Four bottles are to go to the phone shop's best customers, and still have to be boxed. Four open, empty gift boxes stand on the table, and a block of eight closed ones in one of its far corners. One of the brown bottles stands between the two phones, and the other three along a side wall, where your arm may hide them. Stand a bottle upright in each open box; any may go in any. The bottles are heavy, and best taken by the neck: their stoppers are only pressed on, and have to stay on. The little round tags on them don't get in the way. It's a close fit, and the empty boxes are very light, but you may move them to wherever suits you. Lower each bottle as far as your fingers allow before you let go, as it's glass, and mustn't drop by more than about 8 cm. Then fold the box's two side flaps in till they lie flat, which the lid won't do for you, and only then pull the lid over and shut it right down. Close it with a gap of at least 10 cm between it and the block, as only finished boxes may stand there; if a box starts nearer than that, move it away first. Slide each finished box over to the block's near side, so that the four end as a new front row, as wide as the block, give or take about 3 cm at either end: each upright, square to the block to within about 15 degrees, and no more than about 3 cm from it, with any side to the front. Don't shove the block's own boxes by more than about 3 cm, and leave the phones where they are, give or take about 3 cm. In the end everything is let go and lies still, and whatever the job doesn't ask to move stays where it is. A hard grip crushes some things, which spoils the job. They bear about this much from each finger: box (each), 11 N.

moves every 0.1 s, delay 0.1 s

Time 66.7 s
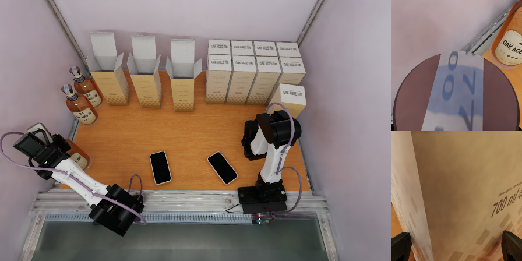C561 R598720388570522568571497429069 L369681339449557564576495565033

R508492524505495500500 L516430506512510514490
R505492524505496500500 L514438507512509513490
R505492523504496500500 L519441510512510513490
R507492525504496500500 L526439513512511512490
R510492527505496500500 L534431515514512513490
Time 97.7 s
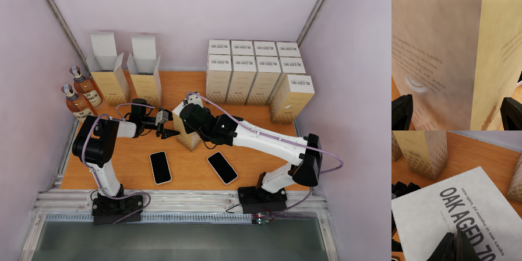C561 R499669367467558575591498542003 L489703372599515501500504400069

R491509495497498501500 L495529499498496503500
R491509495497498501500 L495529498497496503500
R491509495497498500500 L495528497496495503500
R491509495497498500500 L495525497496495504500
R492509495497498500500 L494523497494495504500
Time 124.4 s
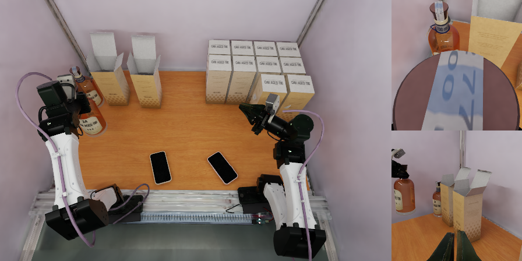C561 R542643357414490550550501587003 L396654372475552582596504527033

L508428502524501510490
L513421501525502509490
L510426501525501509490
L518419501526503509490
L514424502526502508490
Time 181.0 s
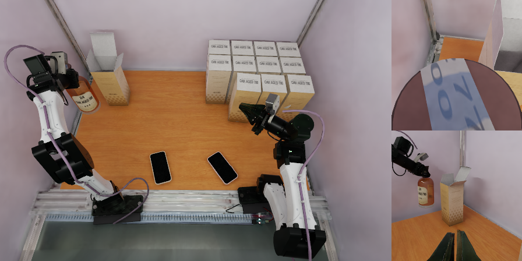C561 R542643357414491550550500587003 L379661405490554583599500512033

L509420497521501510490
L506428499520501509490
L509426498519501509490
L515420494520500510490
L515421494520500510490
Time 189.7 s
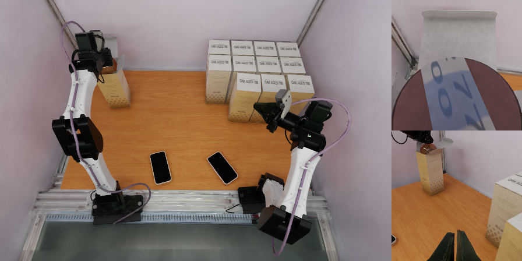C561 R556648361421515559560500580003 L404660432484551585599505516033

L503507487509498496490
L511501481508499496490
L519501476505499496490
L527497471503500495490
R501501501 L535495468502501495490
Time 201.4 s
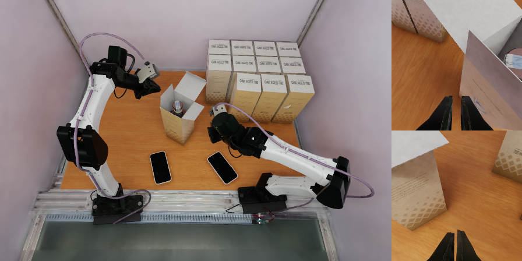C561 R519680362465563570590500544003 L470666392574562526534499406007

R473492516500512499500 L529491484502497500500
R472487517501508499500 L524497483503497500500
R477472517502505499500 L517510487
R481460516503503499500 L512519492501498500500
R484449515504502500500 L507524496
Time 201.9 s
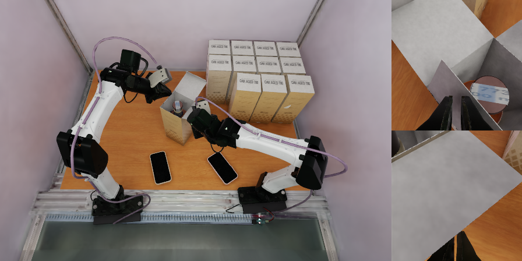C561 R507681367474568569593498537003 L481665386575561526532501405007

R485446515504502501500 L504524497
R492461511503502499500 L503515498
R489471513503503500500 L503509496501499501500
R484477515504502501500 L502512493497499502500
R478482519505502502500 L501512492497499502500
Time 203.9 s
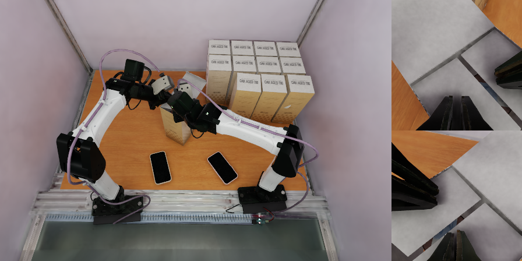C561 R489670377468560573593505536003 L482671385576559528533502406007

R511514498498501493500 L498510496496500502500
R511514498498501493500 L499511496496500502500
R510513498498501493500 L499511496496500502500
R510514498497501493500 L498510496496500502500
R511514498497501492500 L498511496495500503500
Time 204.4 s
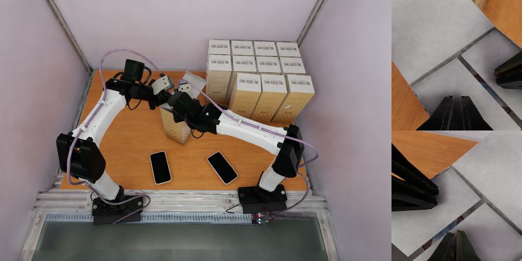C561 R489670377468560574593505536003 L482671385576559528533503406007

R511514498497501492500 L498511496495500503500
R511508498498501492500 L498507492494501503500
R511502497497501493500 L498503489493502502500
R515491497499501493500 L495493487494504501518
R519480496500500494500 L493482486495506499518
R526475498505499497500 L486475485500509493532
R532471499510498500500 L482469487505511487520
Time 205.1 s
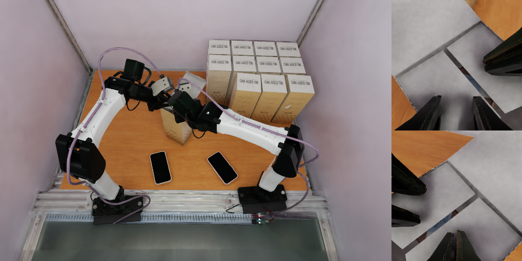C561 R491670376471562572593502536003 L481671380575562522531496405027

R541474501516496505500 L475470492512513480530
R543477503521495509500 L472470493518514476518
R536483510523493512500 L478480493518513473520
R526483515524492514500 L484485496518510473509
R514486523523490515500 L495493501518508473506
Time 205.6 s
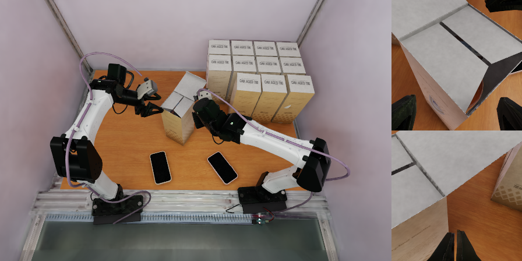C561 R510674375469555577592496540003 L471672377585549516524492403066

R508489526521489515500 L501498507519505474500
R503490529520488514500 L508500510519503477500
R501490530520487514500 L512500513519502480500
R498488529520487514500 L516495515518501484500
R496489529520486513500 L519492514517501487500
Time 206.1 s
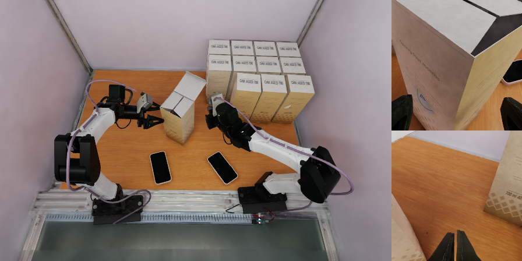C561 R519685384459543580589498546003 L471686375593531518522489403069

R487488529518487512500 L518486511514503490500
R481484529518488511500 L513485509512503492500
R469474529517491510500 L506484508510503494500
R463469528516493509500 L503487505508503495500
R462459528514496508500 L502488503507503496500
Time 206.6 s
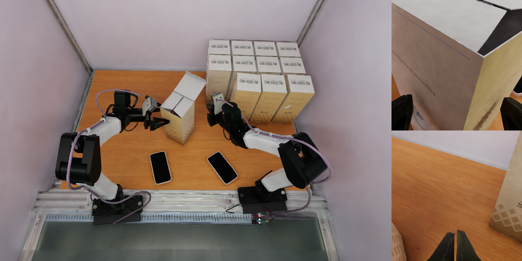C561 R517694393449536578584501554003 L476688376595523520522494403069

R460447529514497509500 L501488503507504496500
R467432521512498508500 L501488503506504496500
R475427515509499506500 L501487504506503496500
R486441508507500504500 L501487504507503496500
R494443501504501502500 L501486503507503496500
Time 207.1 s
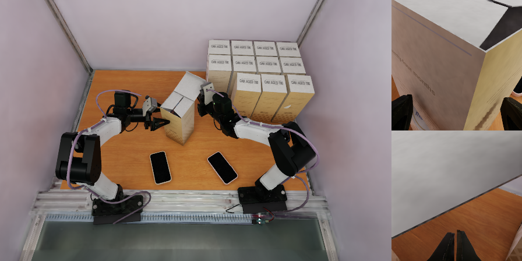C561 R505684401444529578581501558003 L477688376595523520522494403069

R499441494502502501500 L501488503506503497500
R499435493502502501500 L500491503504502498500
R496427487501501501500 L500493503503501499500
R493429481499501500500 L500493502503501499500
R488439472495501498500 L501493502
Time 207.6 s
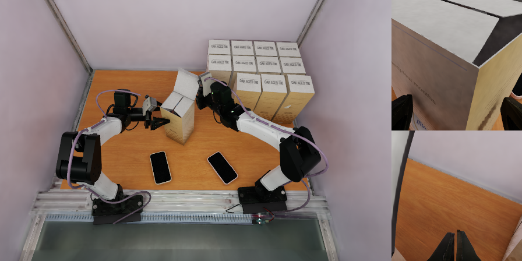C561 R504671399446534577582500558003 L477686377596520519520497402069

R486451467493502496500 L500494502
R487466463491503495500 L501494501
R490476463490505494500 L500496500
R490485464491507495500 L500497500
R489490467492509496500 L500498500
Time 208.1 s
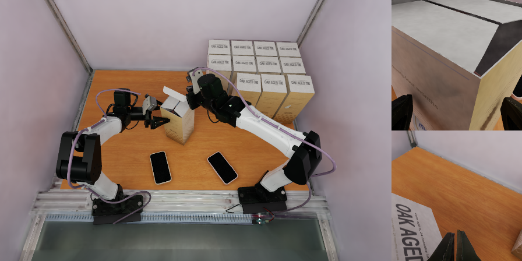C561 R496659386447546571580500560003 L477685377596519518519498402069

R486500473493512496500 L500498500
R485505478493515496500 L500498500
R486507486494516498500 L499499500503501500500
R488506490496517500500 L499499500504502500500
R492506496499515502500 L496506500505502500500
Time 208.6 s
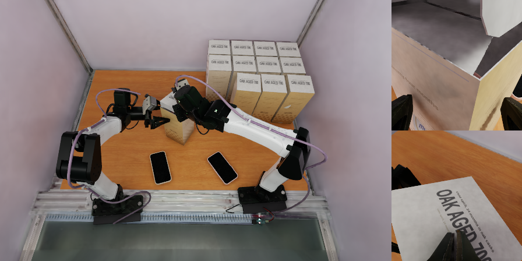C561 R488665374458560568584498554003 L477685377596519518519499402069

R492506498501513503500 L494514500505501500500
R493504501503509504500 L492529500503500500500
R494505502504507504500 L491543501
R493507502503505504500 L491556500498497501500
R493509501502503502500 L493562500496496502500
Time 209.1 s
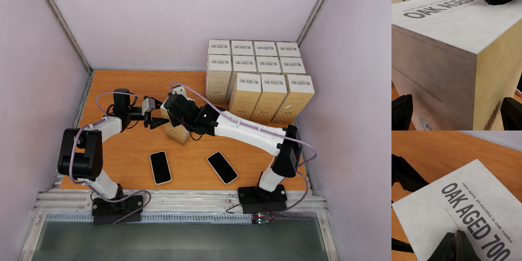C561 R485669373465560571589499545003 L476688378597516516515507401069

R495509500 L495558498497496502500
R496509499 L495550499498496502500
R497509499 L495541498498496502500
R497509498 L495536498497496502500
R498509498 L495532497496496502500
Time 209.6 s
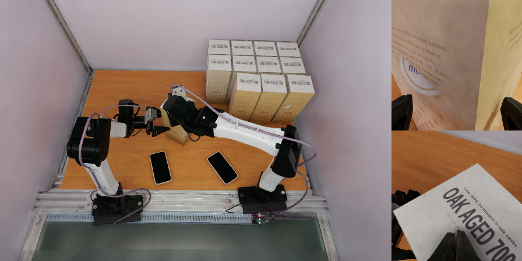C561 R484669373465558573590500543003 L476704378597516516515506401069

R499509498 L495531496495496502500
R499509498 L495530495494496503500
R499509498 L495528495493496503500
R500509497 L495526495492496503500
R500509497498499498500 L495526494492496503500
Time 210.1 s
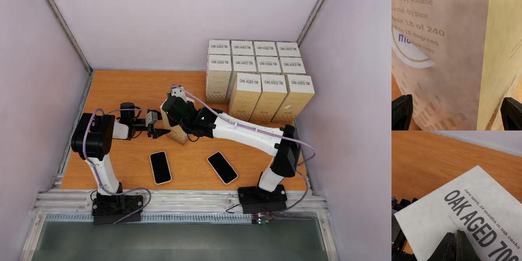C561 R484669373465557574591501542003 L476710378598515516515507401069

R500509497498499498500 L495527493491496503500
R501508498498499498500 L495526492491496503500
R501508497498499497500 L495523492491496503500
R501509497498499497500 L495520493492496503500
R501509497498499497500 L495518493493496503500
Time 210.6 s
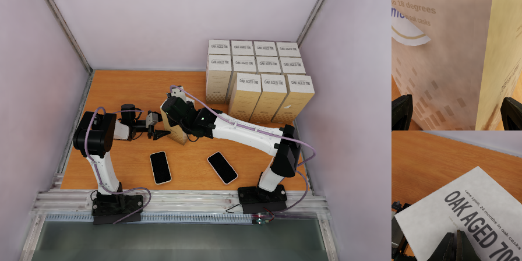C561 R484669373465556575591501542003 L476713378598515515515505401069

R502509497497499497500 L495518493493496503500
R501509497497499497500 L495518493493496503500
R501509497497499497500 L495516495493496503500
R501508497497499497500 L496512499495496503500
R501509497497499497500 L497507501497497502500
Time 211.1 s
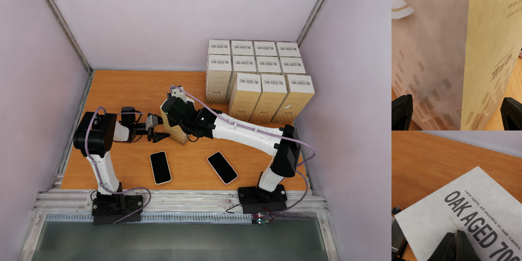C561 R484669373465556575591501541003 L475716376597517516516500401069

R501508497497499497500 L499505501498498502500
R501508497497499497500 L500503500
R501509497498499497500
R501508497498499497500
R501508497498499497500
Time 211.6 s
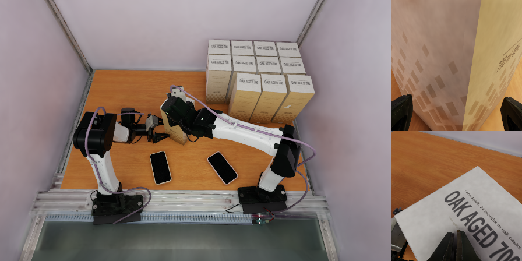C561 R484669373465556575591501541003 L474717376596520518519498402069

R501508497497498497500
R502508497497498497500
R501509497497498497500
R501508497497498497500
R501509497497498497500
R501502498498499497500 L502499500
R501496498498499498500 L504500501
R505485498500498499500 L511501502501498499500
R508473497501497501500 L517502504501496499500
R518466495505495504500 L525501507501490499500
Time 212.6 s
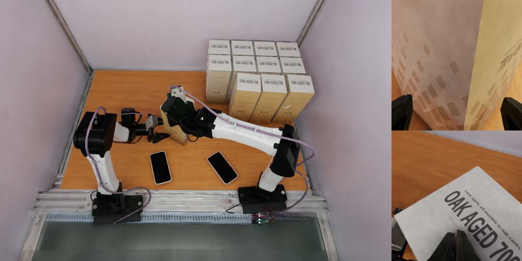C561 R484669373466557575591501541003 L475718376596519519519499402069

R528459492508492507500 L530498511502484499500
R539456490511490510500 L533493514503478499500
R543453490514488514500 L536490516503474498500
R541449493517487517500 L535488520502471497500
R537446494519486520500 L533487524502469496500
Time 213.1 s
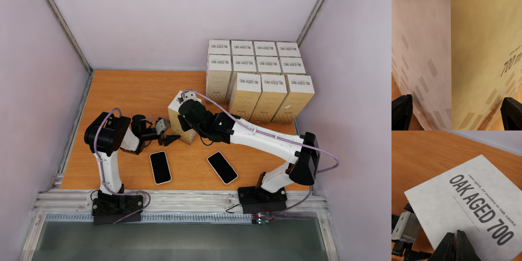C561 R496669368458556572586500550003 L487720376592522534535500406069

R534442494521486521500 L530486527503470495500
R533441493522485522500 L527486529503471495500
R533441492522485521500 L525485532503477495500
R533442490522484520500 L525484535503481495500
R533442488523484520500 L527483537504486495500
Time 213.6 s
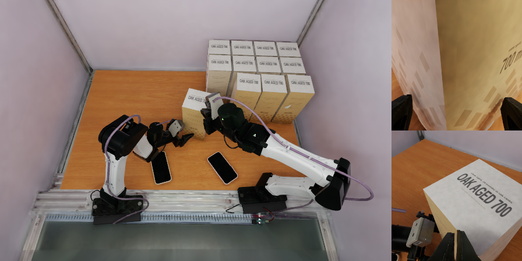C561 R512665366442541570579506562003 L499721380581523554556500417069

R533443486523483519500 L527483537504489495500
R533445483524482518500 L529483535503492495500
R533445480524481517500 L530483533503493495500
R532447477525480517500 L532483531503495495500
R529449474525479515500 L531484528503495495500
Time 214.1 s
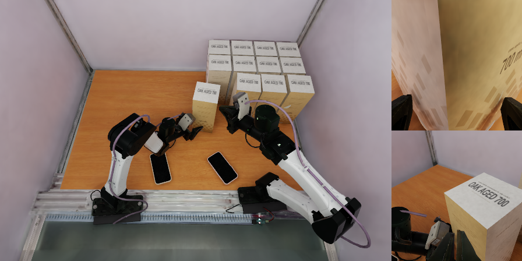C561 R529658366430522568571511570003 L509721390577523560561501421069

R516453475523481511500 L524484522502496495500
R510454472523481509500 L522484520502496495500
R507457472522482508500 L520485518502497495500
R510462475521485507500 L520485517502497495500
R510463478519489505500 L520485516502497495500
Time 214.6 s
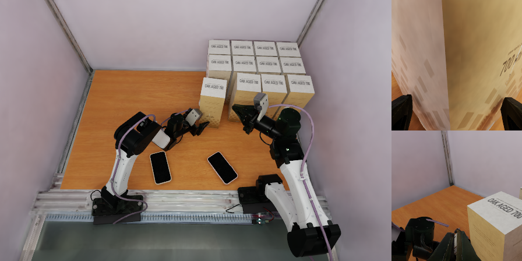C561 R540653363420504560560512579003 L517720396576522561562501422070

R504464478519489503500 L519485514502498495500
R501467480517491502500 L518485514502498495500
R501472483515494501500 L515485511502498495500
R501474486513497500500 L514485510502498495500
R500476488512499499500 L514485510503498495500
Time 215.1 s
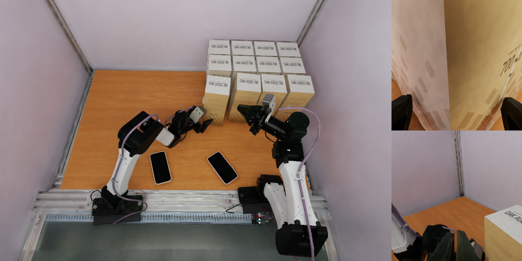C561 R542649360415495552551510585003 L521720399576522562563501422070

R501478490512500499500 L516485511503498495500
R501478491512501499500 L515485510503498495500
R501478491512501499500 L513485509502498495500
R501481493510501499500 L512485508502499495500
R501485495507501499500 L511485507502499495500
